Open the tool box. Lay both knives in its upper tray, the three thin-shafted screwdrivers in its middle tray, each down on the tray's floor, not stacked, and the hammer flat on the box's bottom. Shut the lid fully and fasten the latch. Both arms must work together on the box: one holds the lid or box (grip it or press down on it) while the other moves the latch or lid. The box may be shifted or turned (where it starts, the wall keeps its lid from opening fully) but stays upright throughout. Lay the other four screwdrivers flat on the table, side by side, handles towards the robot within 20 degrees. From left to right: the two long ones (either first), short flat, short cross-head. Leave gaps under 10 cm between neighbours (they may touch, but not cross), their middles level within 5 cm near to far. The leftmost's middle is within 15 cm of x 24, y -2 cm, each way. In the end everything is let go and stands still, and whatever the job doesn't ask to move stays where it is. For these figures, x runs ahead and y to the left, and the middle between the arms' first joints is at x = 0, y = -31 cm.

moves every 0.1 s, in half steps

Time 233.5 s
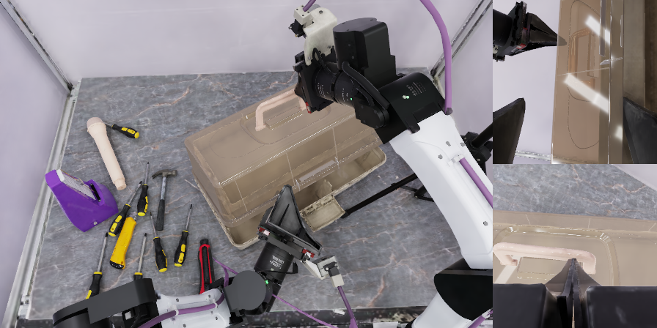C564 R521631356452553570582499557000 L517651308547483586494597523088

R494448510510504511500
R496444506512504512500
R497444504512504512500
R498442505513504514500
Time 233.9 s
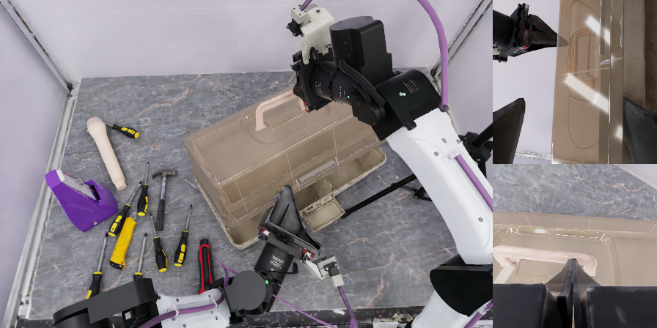C564 R520632356452554569582499557000 L517651308547483586494597523088

R498442505513504514500
R498446505512504512500
R500456504511504510500
R500466504510502506500
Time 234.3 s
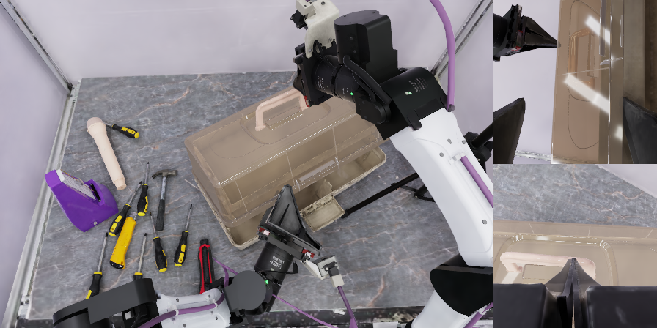C564 R520627357451550572583500556000 L517651308547483586494597523088

R501480502506502504500
R502484499
R504486498
R503488496
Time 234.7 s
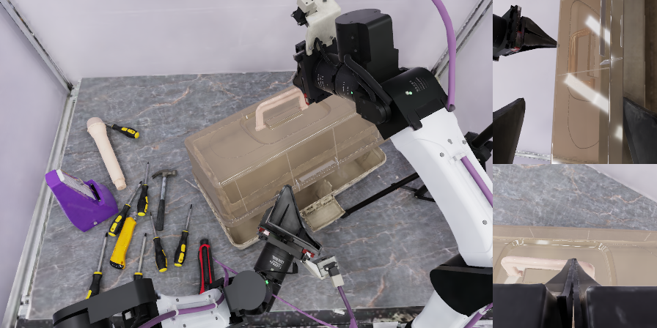C564 R520626357451548573583501555000 L517651308547483586494597523088

R503490496
R503492496
R501496497
hold
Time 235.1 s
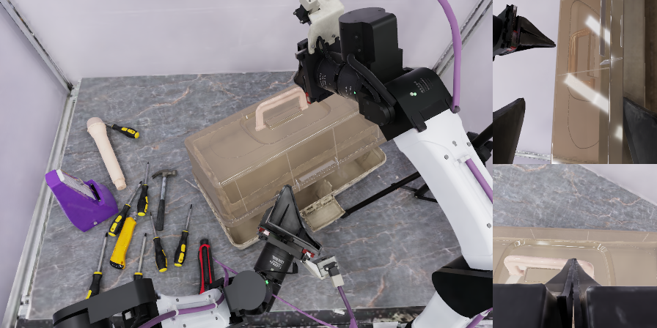C564 R520624357451547573583500555000 L517651308547483586494597523088

R500504500
R500506500
R500506500
R500506500
R500506500
R500506500
R500506500
R500504500
R500504500
R494506505
R489508510
R477512522497504499500
R465518534496506497500
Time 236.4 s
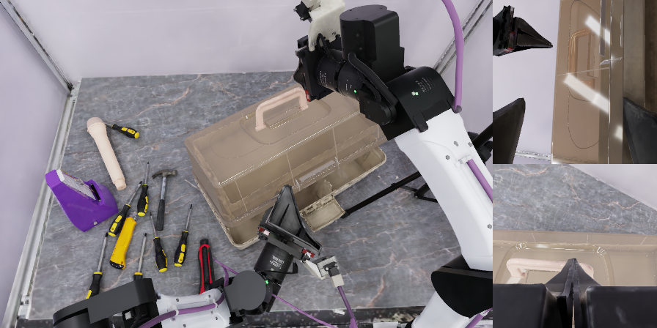C564 R519622358451545575584500555000 L517651308547483586494597523088

R461534539491506495500
R466560536483506493500
R482572522478506491500
R493572512478504491500
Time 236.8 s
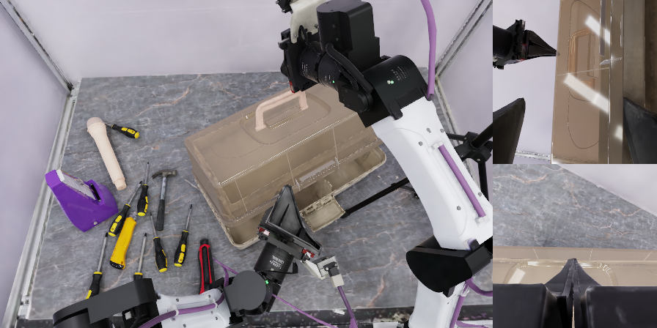C564 R514625363453547575584499554000 L517651308547483586494597523088

R497564504480504490500
R498558501482502491500
R499554498482502491500
R502556495480502492500
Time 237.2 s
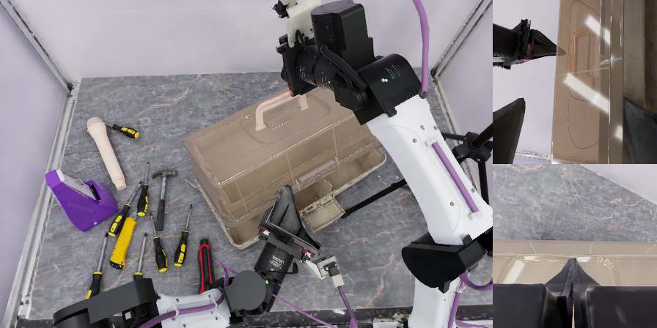C564 R515628362455552573585499553000 L517651308547483586494597523088

R507554486480502492500
R509550478482502491500
R514546469483502493500
R521540457482502491500
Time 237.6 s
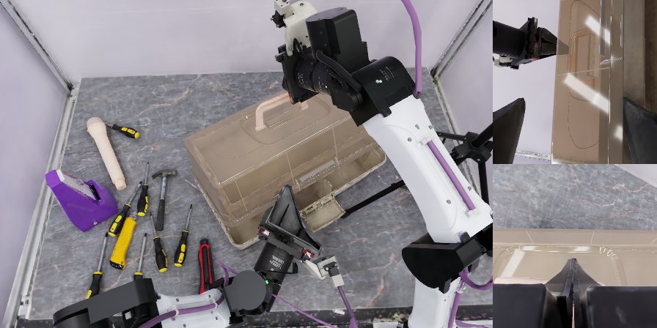C564 R516634361457557570585499553000 L517651308547483586494597522088

R524518449487502495500
R528512442487502495500
R528510442487502495500 L498496501
R528508442489502496500
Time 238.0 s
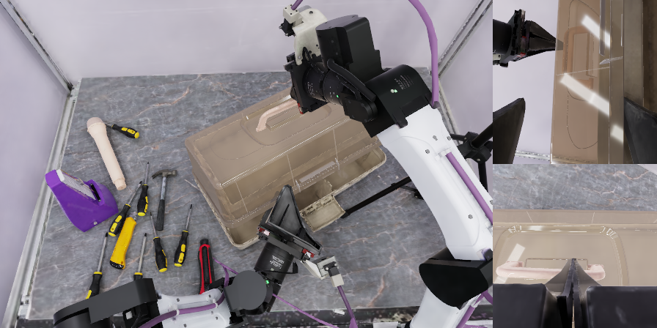C564 R519632354457559569585500553000 L517652308547484587493597522088

R531488439496500500500 L500496500
R534472433501500502500 L499496498
R542450425508500507500 L499496498
R546440420514500511500
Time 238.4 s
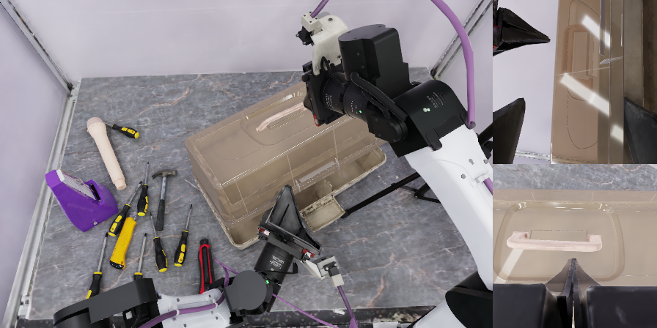C564 R525627344457557570585499553000 L517652308547484587493597522088

R553464421514498511500
R555486429514496511500
R552506442511496510500
R550526452509494509500
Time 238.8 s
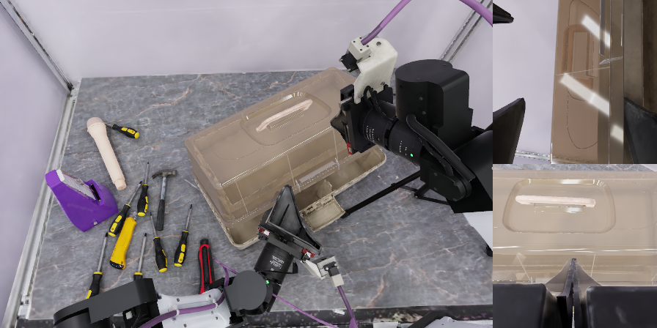C564 R535622330454549574585500552000 L517652308547484587493597522088

R546538456508494507500
R541546456508492507500
R534556459507492505500
R527564465509492505500
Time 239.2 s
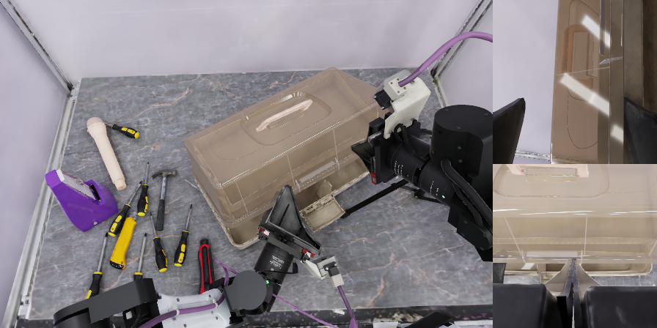C564 R544628321453544576585501553000 L517652308547484587493597522088

R524574466506492504500
R512558483503492501500
R511556486503492501500
R511560486503494501500
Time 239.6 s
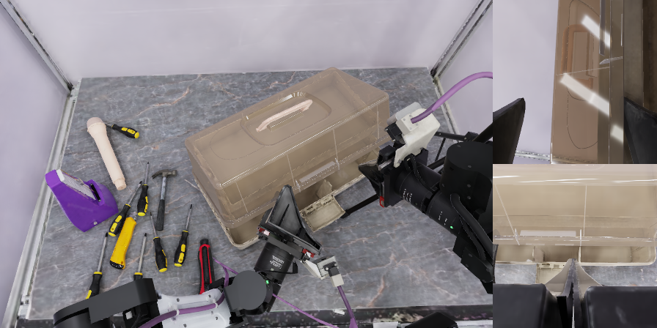C564 R548636315451541577584500553000 L517652308547484587493597522088

R517586476501494502500
R519594475
R514590482503494501500
R504576494503494501500
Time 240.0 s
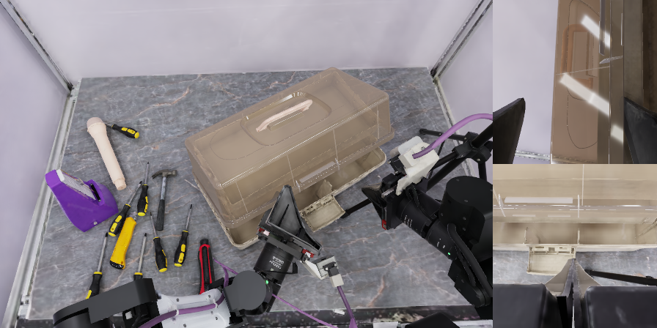C564 R552649310451541577585501553000 L517652308547484587493597522088

R499584498503494501500
R499586503503494501500
R500576504
R500578504
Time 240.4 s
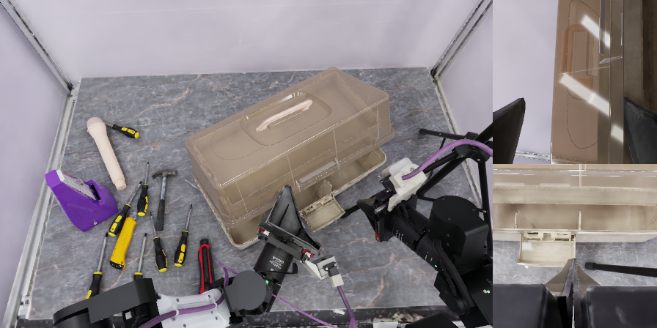C564 R553661309451540577584501554000 L517652308547484587493597522088

R496578506503496501500
R496566506
R489554514
R480534527504496503500
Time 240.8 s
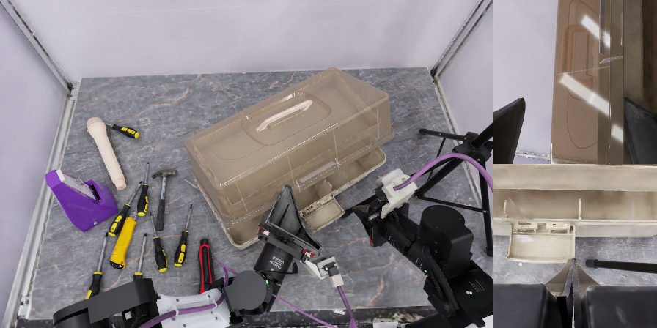C564 R553669309450539578584500554000 L517652308547484587493597522088

R469528541
R465534548
R461528552
R460518555
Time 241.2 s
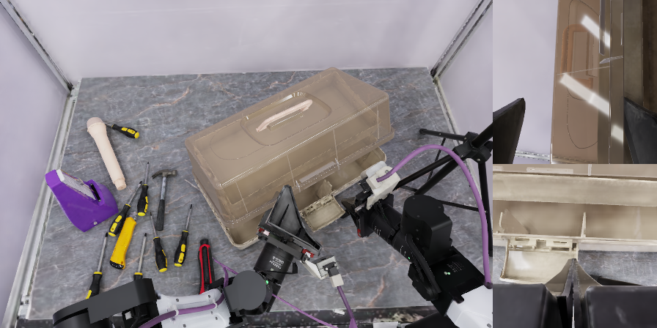C564 R548675315449541575583500556000 L517652308547484587493597522088

R462506556
R461492558506502504500
R470496552507502505500
R478510542506502504500
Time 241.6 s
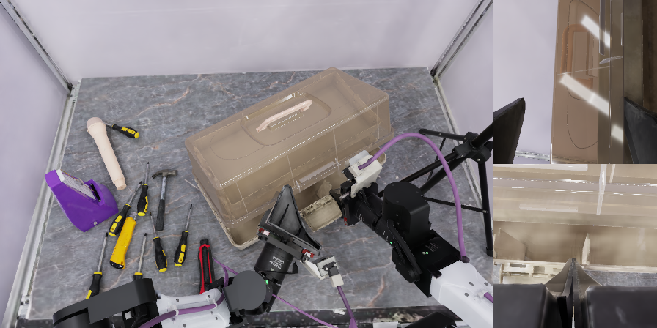C564 R543677321449541575583500556000 L517652308547484587493597522088

R484526527
R489534519
R492538511
R497546504
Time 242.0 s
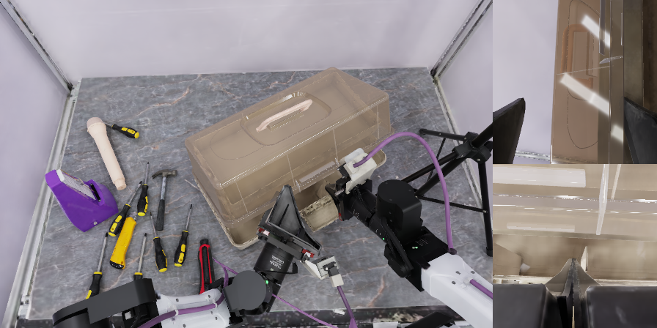C564 R542679325449538577583499556000 L517652308547484587493597522088

R496542502
R498540501
R497542499
R498542496494500501500
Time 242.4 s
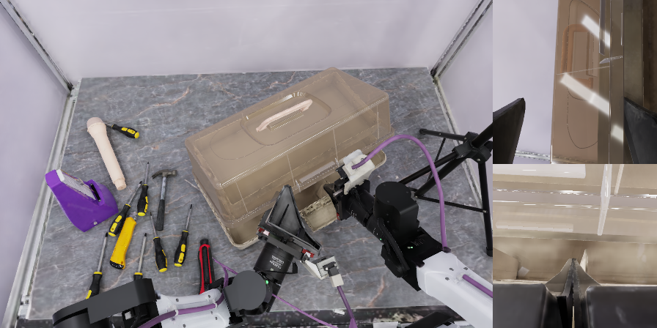C564 R541681326448536578583498556000 L517652308547484587493597522088

R499546494491500500500
R500550491490500498500
R502550490488500497500
R503550488488500497500
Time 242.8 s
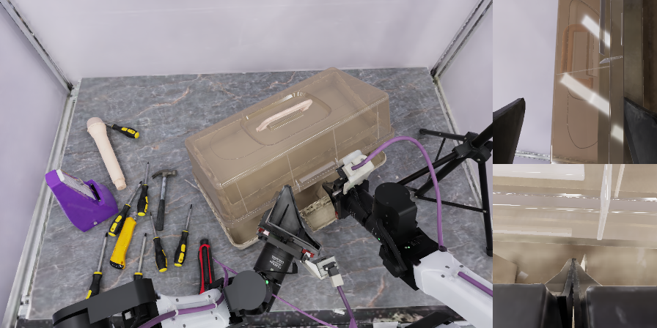C564 R541681327448533579583498556000 L517652308547484587493597522088

R502550486485500496500
R504550485485500496500
R504550485485500496500
R504550485485500496500
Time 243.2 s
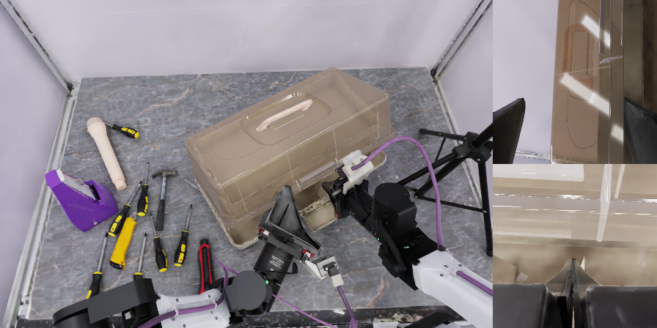C564 R540681327448532579583498556000 L517652308547484587493597522088

R503548483485500496500
R505546482484500494500
R506544480483500493500
R508546479483500493500
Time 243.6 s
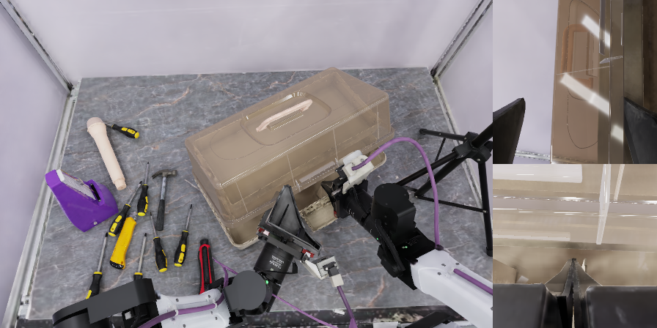C564 R540681328448531579583498555000 L517652308547484587493597522088

R508544479483500493500
R508544479481500493500 L499494503
R508544479481500493500 L498488505
R506544480483500493500 L493474514
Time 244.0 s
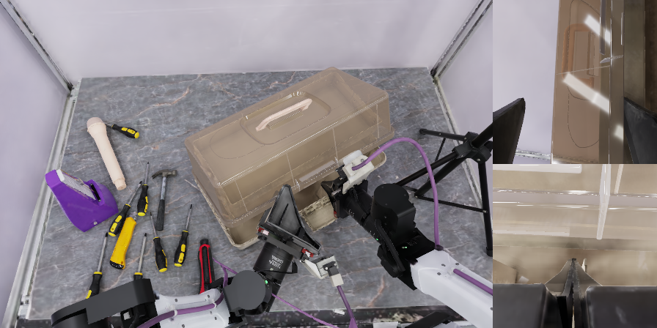C564 R540681328448531580583499555000 L517651308547483587494597522088

R507542481483500493500 L493462519
R507542481483500493500 L492454526
R507542481483498493500 L493452532
R507542481483498493500 L496458537495498503500
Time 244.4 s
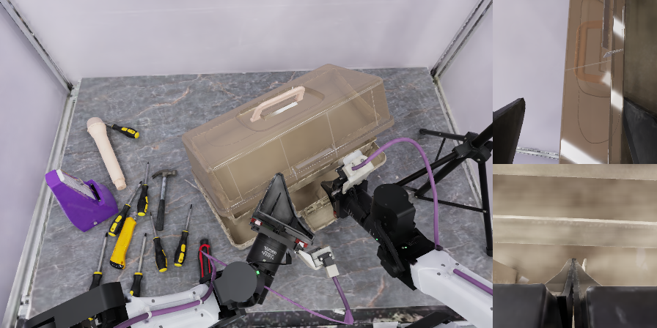C564 R540681328448531580584499555000 L513643311546481587495597523088

R507542481483498493500 L497462541493498503500
R508542480483500493500 L497470546487494502500
R508542480483500493500 L498478547482490500500
R509542482483500493500 L497484550478488500500
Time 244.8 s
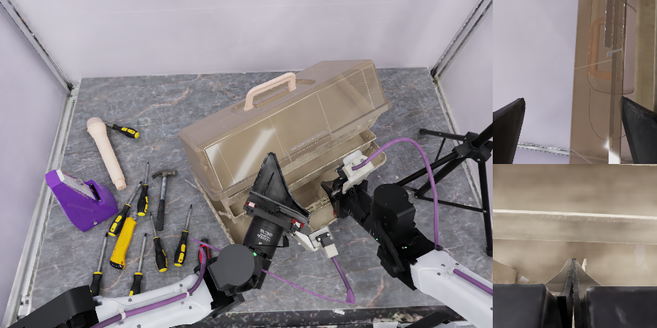C564 R540681328448531580584499555000 L510636317541482589497598521088

R507542481483498493500 L497490550475486499500
R507542481483498493500 L496494551473484500500
R507542481483498493500 L493498550471484499500
R508542480483500493500 L490502549471484500500
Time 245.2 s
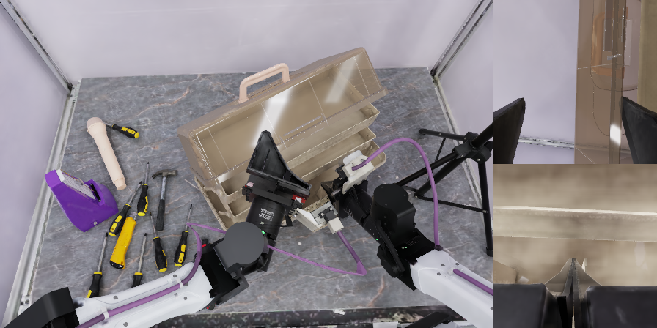C564 R540681328448531580584499555000 L508631323534489594499599512088

R509542482483500493500 L488506548473484500500
R509542482483500493500 L487510546477488502500
R508542480483498493500 L485512547482490504500
R507542481483498493500 L485518547485494505500
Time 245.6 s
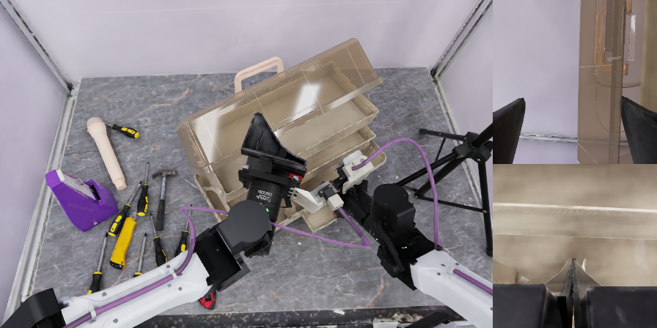C564 R540681328448531580584499555000 L505628329528493596502600507088

R508542480483500493500 L485520547486496507500
R508542480483500493500 L486526549486498509500
R509542482483500493500 L489528547486500509500
R507542481483498493500 L490532545489500510500
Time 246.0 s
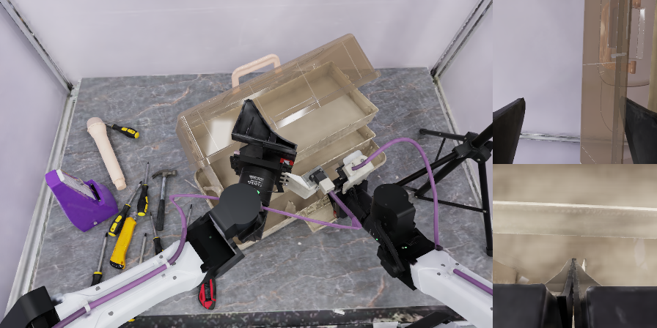C564 R540681328448531580584499555000 L502626334527493596502600506088

R507542481483498493500 L493534541486500509500
R508542480483498493500 L499534536486500509500
R508542480483500493500 L502536532486500509500
R508542480483500493500 L502538532486500509500
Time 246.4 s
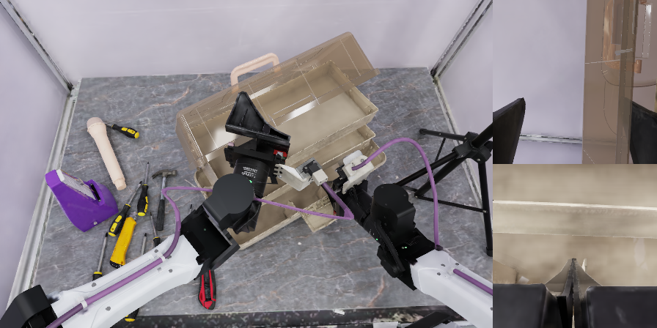C564 R540681328448531580584499555000 L500625337527493596502600507088

R508542480483500493500 L501538535486500509500
R507542481483498493500 L502540532486500509500
R507542481483498493500 L502540532486498509500
R507542481483498493500 L504544531486498509500
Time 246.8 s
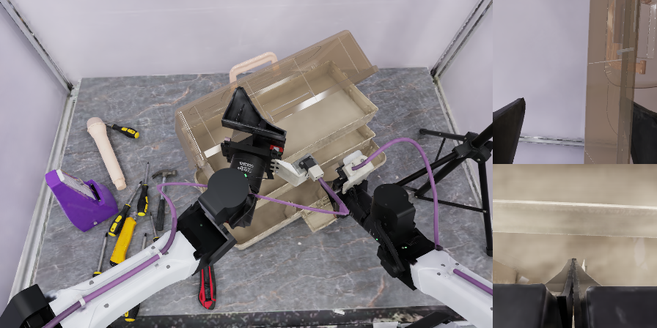C564 R540681328448531580584499555000 L499625339528492596503600507088

R508542480483500493500 L507544528485498510500
R508542480483500493500 L508544525485498510500
R508542480483500493500 L509546524485498510500
R508542480483498493500 L509546523486498509500
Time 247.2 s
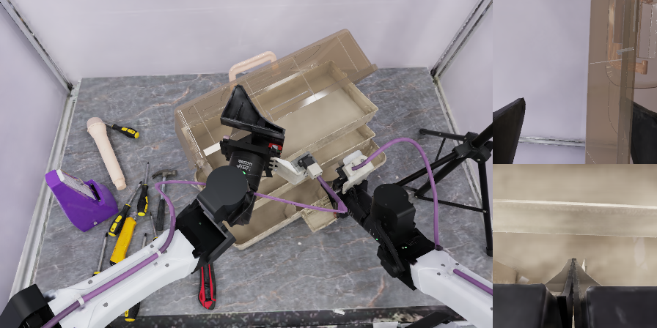C564 R540681328448531580584499555000 L498624340528493596503600507088

R507542481483498493500 L509546523486498509500
R507542481483498493500 L509546520486498509500
R508542480483500493500 L509544514486498509500
R508542480483500493500 L505536506489500510500
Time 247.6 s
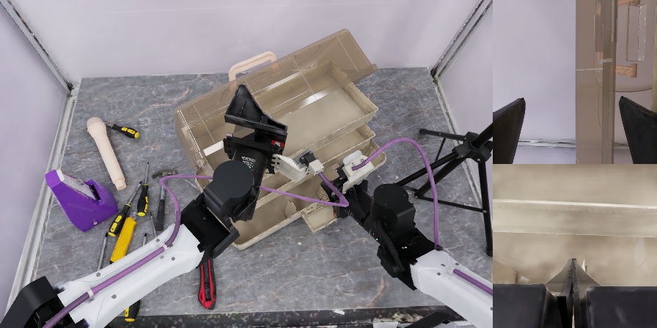C564 R540681328448531580584499555000 L499629342528497596500600503088

R508542480483500493500 L501520502494500505500
R508542480483498493500 L497504499
R507542481483498493500
R507542481483498493500 L497496499
